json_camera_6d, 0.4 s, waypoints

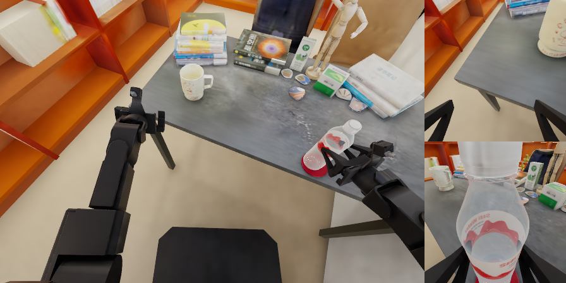R 334 17 518, -32 -67 67, 94 -29 16, 56. L -225 -98 641, -4 -47 88, 99 9 10, 99. Base. Camera 584, 0 -49 -87
{"right": {"position": [0.334, 0.017, 0.518], "rotation": [-0.084, -0.684, -0.725, 0.943, -0.289, 0.164], "gripper": 0.056}, "left": {"position": [-0.225, -0.098, 0.641], "rotation": [0.128, -0.877, -0.463, 0.991, 0.095, 0.095], "gripper": 0.099}, "base": [0.000, 0.000, 0.000]}

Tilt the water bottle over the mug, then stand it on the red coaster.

{"right": {"position": [0.334, 0.026, 0.518], "rotation": [-0.084, -0.686, -0.722, 0.943, -0.288, 0.165], "gripper": 0.100}, "left": {"position": [-0.225, -0.098, 0.641], "rotation": [0.128, -0.876, -0.464, 0.991, 0.095, 0.095], "gripper": 0.099}, "base": [0.000, 0.000, 0.000]}
